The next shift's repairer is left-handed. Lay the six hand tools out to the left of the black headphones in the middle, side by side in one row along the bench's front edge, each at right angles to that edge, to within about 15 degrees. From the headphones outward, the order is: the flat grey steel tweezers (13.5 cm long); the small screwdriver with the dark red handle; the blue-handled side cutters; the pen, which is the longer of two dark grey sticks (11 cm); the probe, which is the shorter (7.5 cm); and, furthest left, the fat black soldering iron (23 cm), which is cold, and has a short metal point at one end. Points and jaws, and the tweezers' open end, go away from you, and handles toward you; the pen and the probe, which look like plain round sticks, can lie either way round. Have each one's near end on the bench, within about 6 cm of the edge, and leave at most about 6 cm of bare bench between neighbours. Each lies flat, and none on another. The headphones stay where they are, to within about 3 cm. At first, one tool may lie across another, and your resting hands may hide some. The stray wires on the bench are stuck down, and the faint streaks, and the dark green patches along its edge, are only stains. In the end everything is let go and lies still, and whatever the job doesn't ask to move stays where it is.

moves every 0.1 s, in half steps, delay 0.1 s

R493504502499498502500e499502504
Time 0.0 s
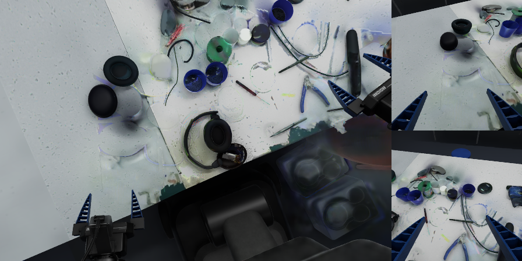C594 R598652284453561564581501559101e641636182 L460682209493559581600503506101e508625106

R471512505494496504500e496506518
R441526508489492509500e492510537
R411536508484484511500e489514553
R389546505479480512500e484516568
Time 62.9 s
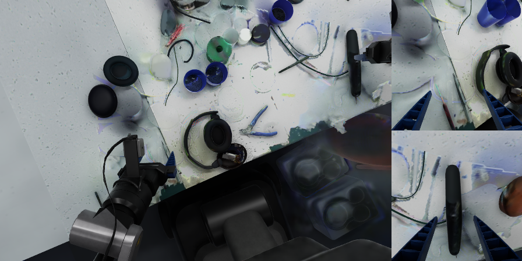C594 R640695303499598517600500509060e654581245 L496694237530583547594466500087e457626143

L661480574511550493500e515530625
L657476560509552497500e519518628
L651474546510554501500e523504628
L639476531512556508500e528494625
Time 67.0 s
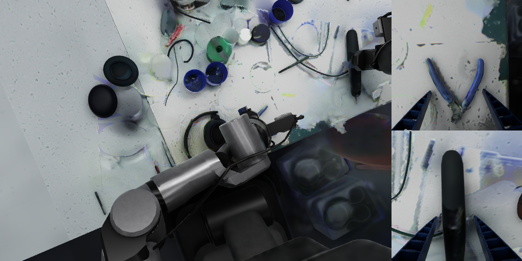C594 R640710301499599517600499509060e650591247 L562710251537592516539501408087e486621209

R497502501499500502460 L500502500501500498460
R497500503502502501460 L499502497498498499460
R497500501500502500464 L498500499500498500460
R497500501500500500464 L498500499500500500460
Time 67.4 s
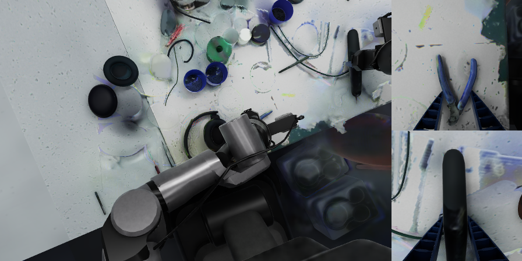C594 R640710301499598517600500508037e650591247 L563710251537591516539500408038e486622209

R497500501500500500464 L498500499500500500463
L498500499500500500463
L500500500500500500463
R498482499 L500482500
R498464499 L500464500
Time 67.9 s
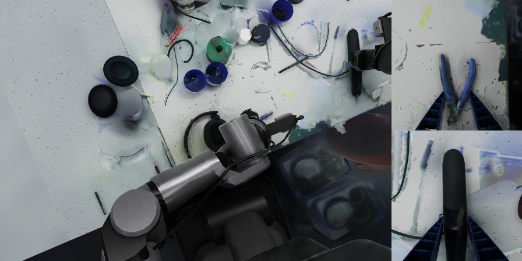C594 R640710301499599517600500508037e650590247 L562710251537591516539500408038e485621209

R484428492498486499490 L485428499502510507490
R466404480496472501490 L469402492502522513490
R442408470496466501490 L449398487502530513490
R430420464496466501490 L437408481501534515490
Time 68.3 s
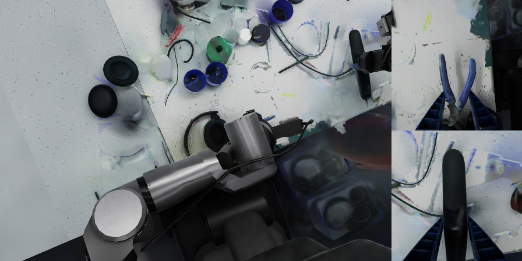C594 R634694295497599512597499524037e654579245 L556693247532594511526502403038e478611212

R420426457495466503490 L429414479501534515490
R421426457497466501490 L432412477500534513490
R453454478503440499490 L459448491511562510490
R483482501506414496490 L491482503523592506490
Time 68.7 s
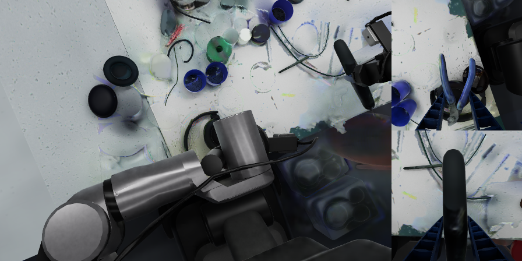C594 R619682287494599508582501557037e656572242 L543678244525597504491507401038e470599214

R501496504504452495490 L503498499526598504490e499470508
R499496502503490499490 L500500500526596504490e497470508
L498498499526598504490
R501498503 L498498499526598504490
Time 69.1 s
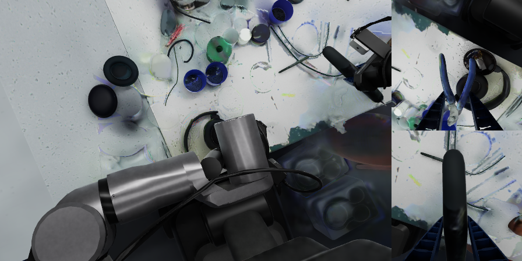C594 R619681287494599508568498573037e657571242 L544678243526597504425522438038e469593215

R501498504 L498498499526598504490
R501498503 L500500500525598506490
L499500502514554502490
L500498500502510501490
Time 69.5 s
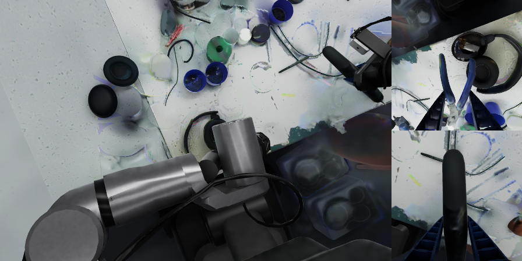C594 R619681287494599509568498573037e657571242 L544678243525597504403525494038e468590216

hold
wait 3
L482506503497498501490e493502496
L435524506492490506490e473510480
L370548503481480513490e450520460
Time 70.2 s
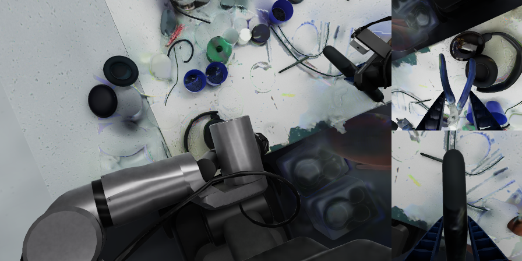C594 R619681287494599509568498573037e657571242 L538680244523597502403523494038e465591213

L320566483472474516490e435528441
L291572452463470515490e426528423
L282568415458468511490e428524413
L295556388460468506490e435516409
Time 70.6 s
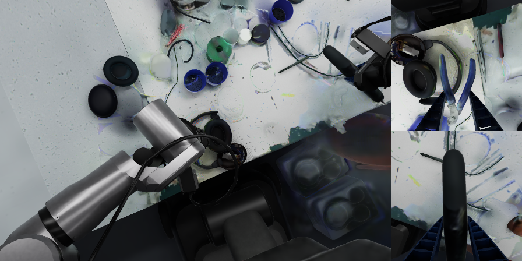C594 R619681287494599509568498573037e657571242 L503692237515598484404510475038e454595202

L325540379463472503490e446508415
L369524393470478501490e463504433
L426510431484486499490e478500459
L471504472494494500490e491498482
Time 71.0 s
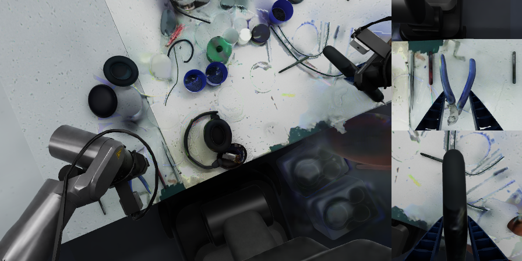C594 R619681287494599509568498573037e657571242 L469699214518592464410500457038e445597188

L496500494
hold
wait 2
R482514492498486499490e492510510
R433548467496450499490e471532530
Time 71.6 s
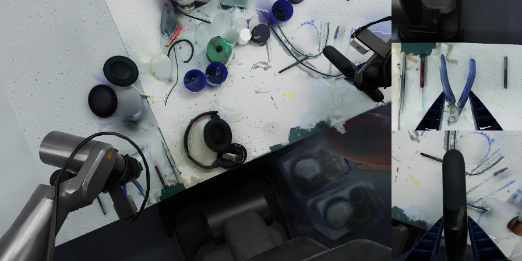C594 R619681287494599509567497574037e655572243 L468699213518591463410500456038e444597186

R372582428493406502490e444558553
R329598387492378506490e423576561
R323588368494376511490e413580553
R346566367495394515490e420570539
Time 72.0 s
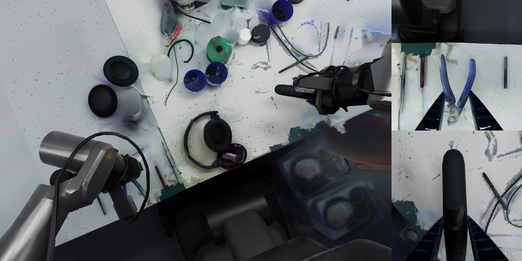C594 R587699268488599499490500599037e644583252 L468699213518591463410500456038e444597186

R406540403496432511490e447544520
R464516455497472503490e479520508
R496504488
hold
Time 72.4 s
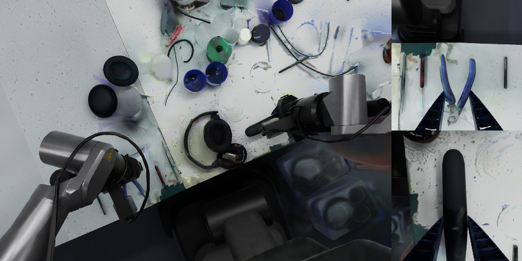C594 R576704256484599493461500592037e635591256 L468699213518591463410500456038e444597186

hold
hold
hold
hold
hold
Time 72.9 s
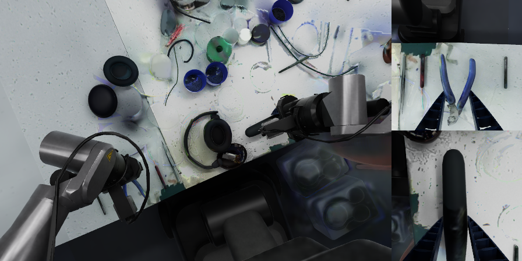C594 R575704256484599493461500592037e635591256 L468699213518591463410500456038e444597186

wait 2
R500504500 L500510500
R500508500 L500520500
R500510500 L498524499
R500510500 L496524499
R502510501 L496524501
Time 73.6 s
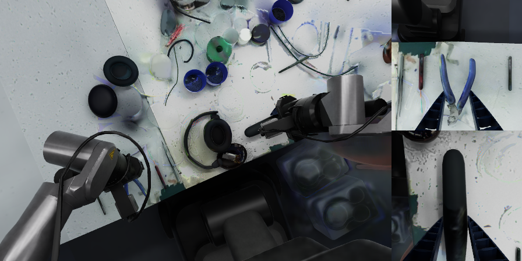C594 R575705256484598493461501592037e635592256 L469703213518591463410500456038e445599187

R503510499 L496524499e507502511
R503512499e506514494 L496524499e506502513
R503512499e506516494 L495522503
R500512500 L497518503
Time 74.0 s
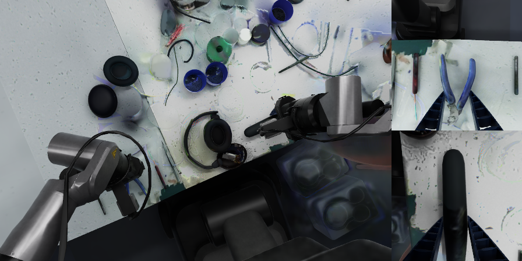C594 R575708256484598493461501592037e635594256 L468707213518591463410500456038e446601189

R500514500 L497516501
R500512500 L496514499
R500508500 L498510499
R500504500502500501519 L496506501502500501540
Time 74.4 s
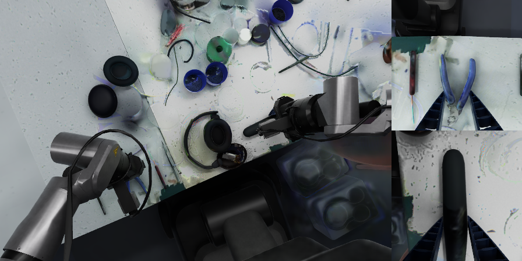C594 R575710256484598493461501592037e635596255 L469710213518591463410500456038e447602189

R500502500502500501519 L496504501502500501540
R501502498500500500516 L496502499500500500540
L496502501499500502520
L496500501499500502505
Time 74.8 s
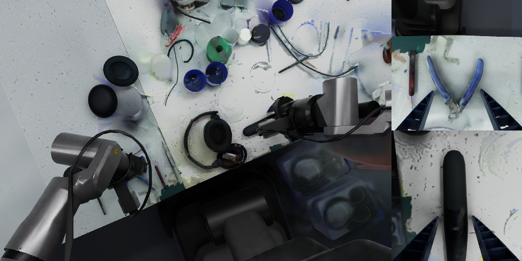C594 R575710256484599494461500592055e635596255 L469710213518591463410500456081e447602189

hold
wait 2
R503460499 L498476499
R501420498 L500452500
R503398530508494490475 L519424513504486506476
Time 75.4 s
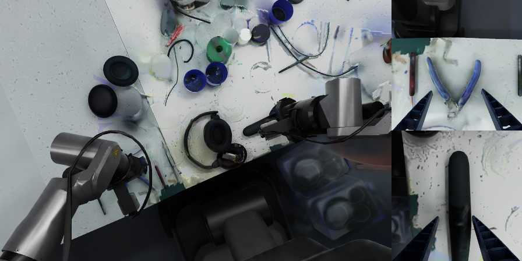C594 R576705255485599492461501592055e636593256 L468707213517591463410500457083e446600189

R508394551513488479475 L541406522506472513476
R506394565511492487486 L561410531508470513487e489434507
R507398568504496499500 L577424536509472511500e501446522
R514400572 L584430534510472509500
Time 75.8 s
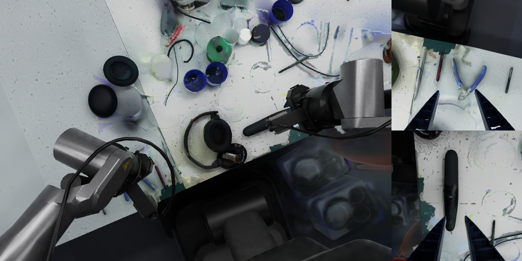C594 R579683265495600496455502589030e637579257 L480688218516594471423493436060e443588189

R516400573 L583432536510472508500
R515400570 L584432538511470506500
R515400570 L586432539511470506500
R506440544 L551460523499450510500
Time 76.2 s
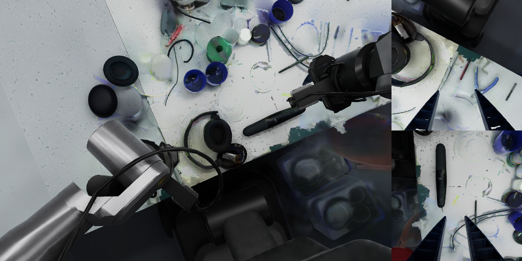C594 R583666276495600496455502589030e641571254 L495676224517596480440494420060e445582193

R498478520 L516486508489428513500
R499496502 L500500500487420515500
L502500501487420515500e506484508
L502500501491454508500e506486508
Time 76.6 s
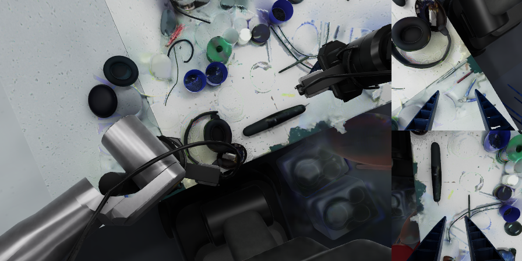C594 R584661280494600497456500590030e642568254 L499673226517597482491483402060e447580196

L501498503499492502500
hold
hold
hold
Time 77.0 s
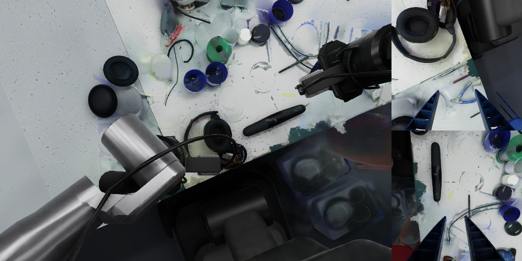C594 R584661280494600497456500590030e641568254 L499673226517597482502482402060e448578197

hold
R497508508e494506504
R494532523e485520512
R494564542e472540520
R501596553e463560523
R510620554501500496500e460574520
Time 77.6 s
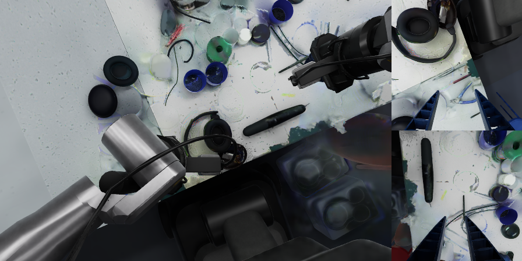C594 R582671289493600498455499589030e637576257 L500673226517597482502482402060e448578197

R521634545502500494500e457584515
R530636531500498494500e460586508
R536626518499498491500e462580500
R534602507499500491500e470566496
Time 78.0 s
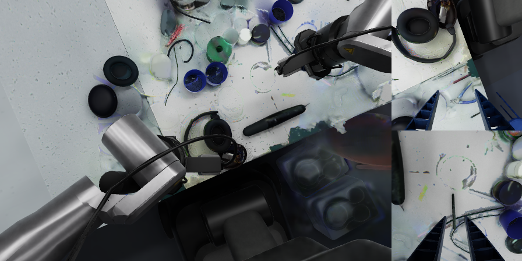C594 R586693297497600500454498589030e630588259 L500673226517597482502482402060e448578197

R523566499e483542494
R512530496e494518498
R503508497
R503504497
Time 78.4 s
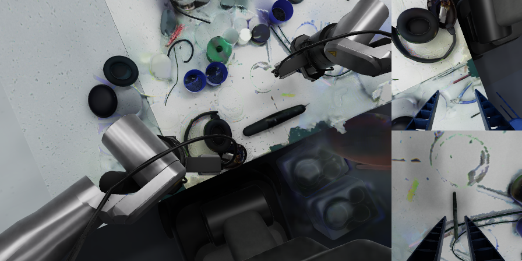C594 R589704298499600500454500589030e626596258 L500673226517597482502482402060e448578197

R503504497
R503504497
R501504498
hold
L506506506500498500500e504506506
L525524525506494500500e515524520
L553546551513490500500e529546533
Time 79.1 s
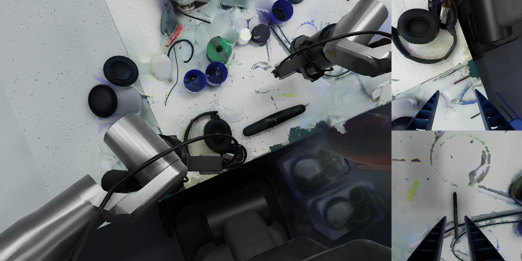C594 R589705298500600500454500589030e626596258 L501674227517597484504483402060e449580199

L588562565515486494500e544568544
L622570572519482487500e559584545
L648570570520478484500e571594540
L668560560518476477500e582598533
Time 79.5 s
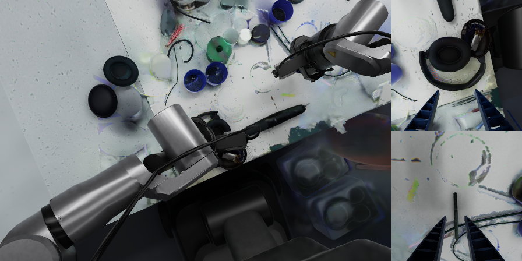C594 R589705298500600500454500589030e626596258 L521687242522597499515496401060e459593207

L680546549516476472500e585594522
L673530536511476472500e587584512
L654516524507478473500e579570503
L620506514504482476500e560550497
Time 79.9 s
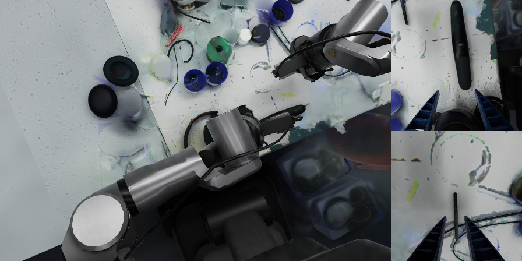C594 R589705298500600500454500589030e626596258 L561695253541590517534502406060e476612211

L570502506501490485500e535530495
L525500502499496496500e513512498
hold
L497502501
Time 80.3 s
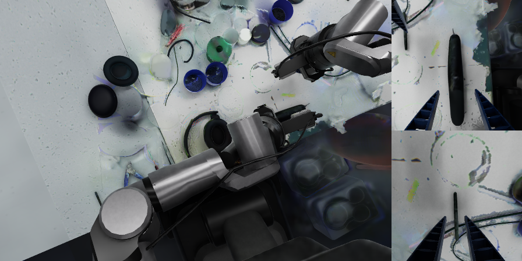C594 R589705298500600500454500589030e626596258 L570695253546587519539500408060e483617211

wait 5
R500502500 L497510501
R500506500 L498520499
R498508499 L501526498
R498508499 L501526496
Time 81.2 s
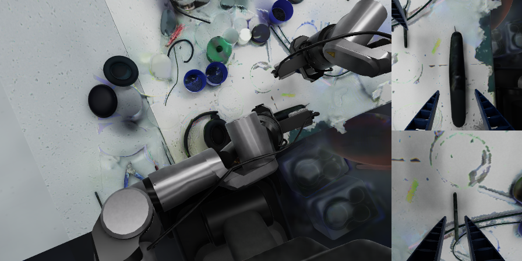C594 R589706298500600500454500589030e626597258 L569698254546587519539500408060e484618211

R498506499 L499524497
R498508499 L499524497
R500508500 L501526498
R500508500 L501526498
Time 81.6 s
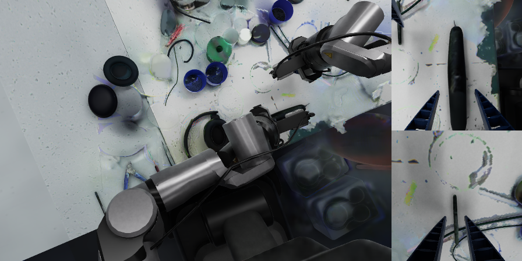C594 R589707298499600500454500589030e625598258 L569703254546587519539500408060e485620210

R500508500 L501526498
R500508500 L501524498
R502510501 L501520498
R502512501 L501516498
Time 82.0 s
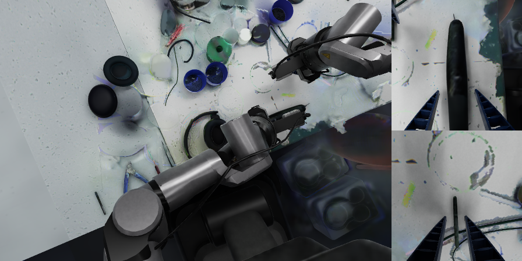C594 R589709298499600500454500589030e624599258 L569707254546587519539500408060e487622209

R500512500 L501512498
R500510500 L501510498
R500504500500498500470 L501506498501500498460
R500500500500498500470 L501502496501500498460e498492506
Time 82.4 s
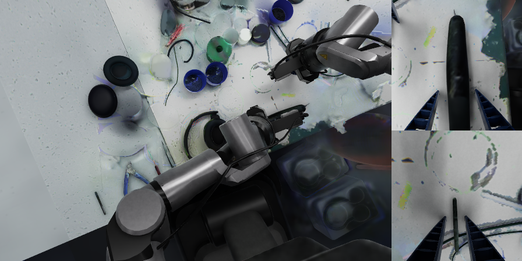C594 R589711298500600500453500588016e623600258 L570709254546587520540500408045e487622209

R500500500500500500485 L499502497500500500460e497490508
R500500500500500500495 L496500499499502502465
R500500500500500500495 L498500499499502502465
R500500500500500500495 L500500500500500500465
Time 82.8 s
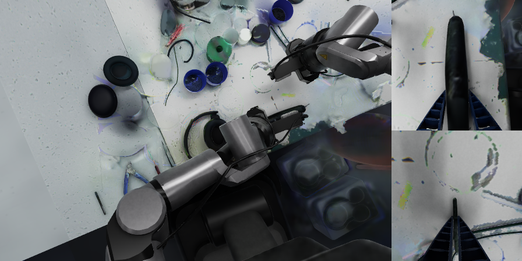C594 R589711298500600500453500588006e624600258 L570710254546587519539500408035e487622209

R500482500 L498482499
R500464500 L500464500
R489428490497484497495 L482430496499488496490
R476400477494470494495 L463404490497474491490
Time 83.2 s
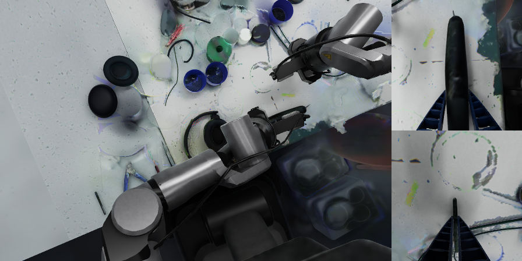C594 R589706296501600498452502587006e625597258 L569705253546587519541499409035e484620209

R459396465495468496495 L437410481495472490490
R452406453498470499495 L425424471493472489490
R449412445500482500495 L418432467494470492490
R449412445502494501495 L420430467494472492490
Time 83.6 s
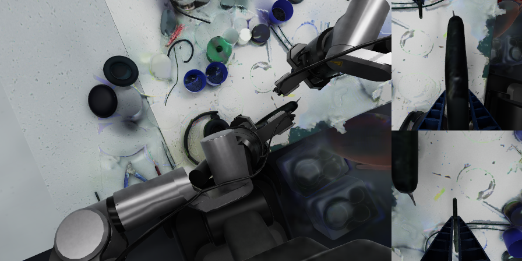C594 R582687286505600494435507576006e628586260 L555688248546585526560491420035e467615203

R467444472 L454460481497486495490
R488480498 L487488496
R499496504 L505496497
L504498499
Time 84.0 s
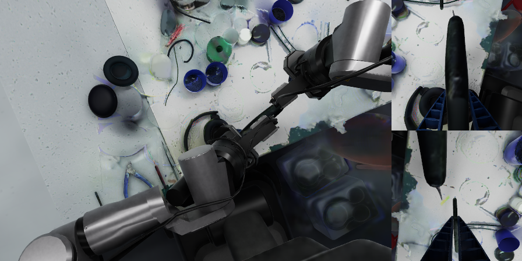C594 R577678281504600495434506575006e628581260 L546681245546584529567489426035e457612197

L504498499
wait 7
L499498502501498498490e497502495
L496498505499494496490e496510486
L492498510499488491490e492518474
L484498518498482487490e490526461
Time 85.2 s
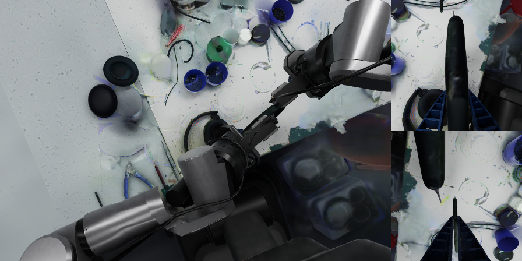C594 R577678281504600496434506575006e628581260 L547680245548583530568487428035e457613195

L472498522497476484490e488532448
L456502525497470482490e486536434
L441508525497466482490e488538422
L418516524496462486490e491536413
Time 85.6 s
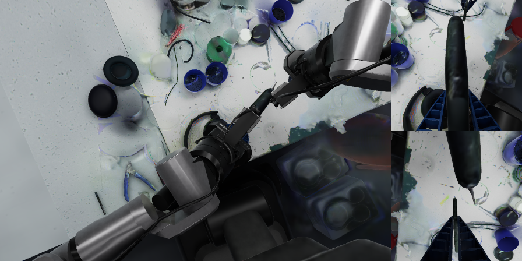C594 R577678281504600496434506575006e628581260 L540680251552576539579475444035e455620181

L397524519496458488490e492532403
L375532509497454491490e495526393
L355542492496452494490e500518386
L340548474494452500490e502508385
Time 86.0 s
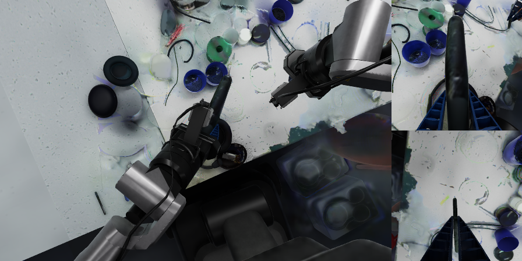C594 R577678281504600496434506575006e628581260 L520684253545573551589469467035e454625164

L326552453492452504490e507498384
L318552432491454508490e510488385
L317552410487456513490e513478391
L322544395486460516490e515468398
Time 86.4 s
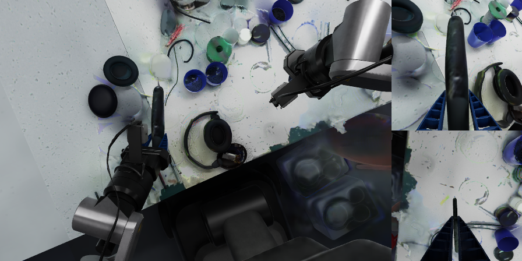C594 R577678281504600496434506575006e628581260 L481695241520578559596472504035e456624138

L330534383487464519490e517462404
L341524376487468519490e518456413
L358514375485472520490e516454425
L376504383485476518490e514456437
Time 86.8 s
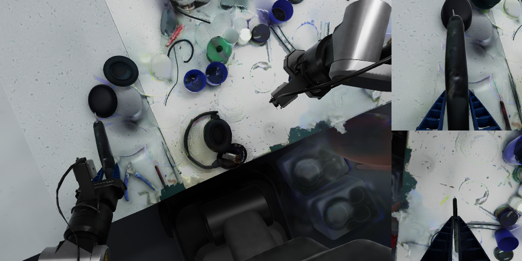C594 R577678281504600496434506575006e628581260 L448700217496584554595487528035e459616121

L397498398488482517490e514458450
L417494414491486516490e511464461
L440494434492490512490e509472472
L465496459494496506490e505482485
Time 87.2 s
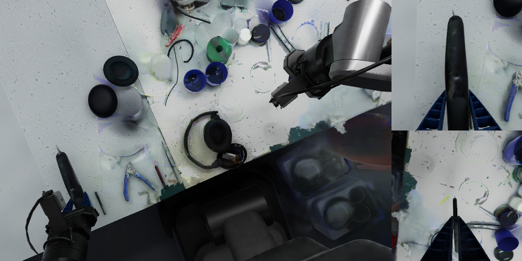C594 R577678281504600496434506575006e628581260 L432699200482586547592498539035e462610113

L485498482e500492494
L494500494
L497500497
L497500497
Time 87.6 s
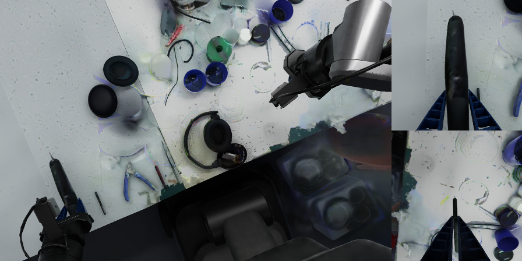C594 R577678281504600496434506575006e628581260 L430698198481587546592500539035e462609111

L497500497
L497500497
L497500497
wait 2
R489518488503498499495e491510503
R461564460505490497495e461532508
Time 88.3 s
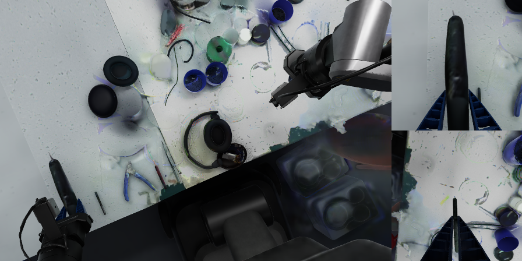C594 R576678281504600496434506575006e627582261 L430698198481587546592500539035e462608111

R430612412504480499495e431558511
R414628371501472503495e414572505
R421610358497470508495e421568497
R448570390496480507495e447546493
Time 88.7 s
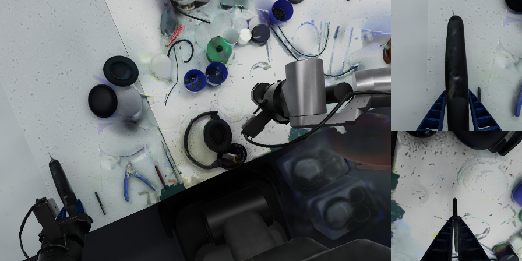C594 R558701260501600501423500563006e614592262 L430698198481587546592500539035e462608111

R483530448497492501495e478520497
R499508489
R505504497
R505504497
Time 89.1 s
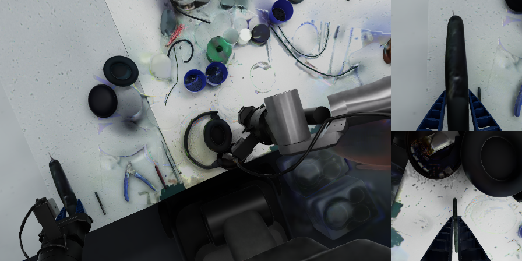C594 R556704254500600500420500561006e609596261 L430698198481587546592500539035e462608111

R505504497
R503504497
R503502499
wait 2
R501504498 L500508500
R500508500 L500518500
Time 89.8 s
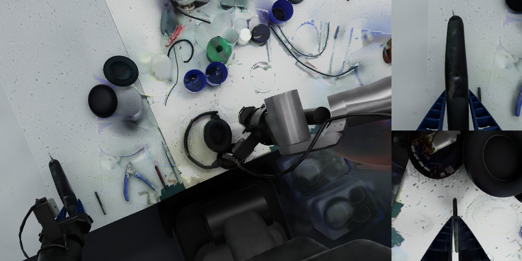C594 R556705254500600500420500561006e609597261 L429699198480587545592500539035e462609111

R500510500 L501524503
R500510500 L503524505
R500510500e508518494 L503522505
R500510500e508518494 L503522505
